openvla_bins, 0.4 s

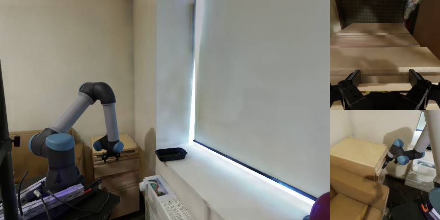R -461 437 1395, -15 89 42, -90 5 -43, 85. Camera 531, 1 -99 -13

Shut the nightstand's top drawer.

126 128 133 128 128 128 255
